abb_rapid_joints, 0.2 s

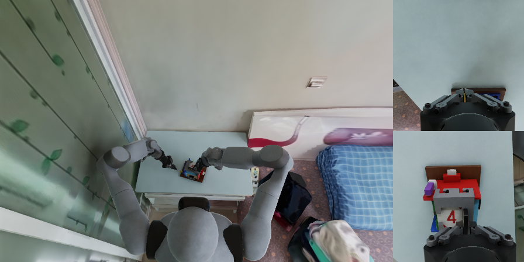R joints 44 67 -102 97 -89 22 6, 472 40 106, 12 46 -88, -97 26 1, 9. L joints -37 -57 119 -67 118 22 -51, 494 163 42, -14 -52 -84, 97 -26 0, 4. Camera -103 -24 1396, 56 3 -83, 3 -100 -2
T_ROB_R: MoveAbsJ [43.7,66.9,-102.5,97.4,-88.7,22.4,6.0], vmax, fine, tool0;
T_ROB_R: g_MoveTo 9.2;
T_ROB_L: MoveAbsJ [-37.2,-57.3,119.0,-67.4,118.4,21.9,-50.6], vmax, fine, tool0;
T_ROB_L: g_MoveTo 3.6;

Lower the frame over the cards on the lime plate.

T_ROB_R: MoveAbsJ [43.6,66.7,-102.5,97.4,-88.8,21.9,6.0], vmax, fine, tool0;
T_ROB_R: g_MoveTo 20.0;
T_ROB_L: g_MoveTo 2.8;
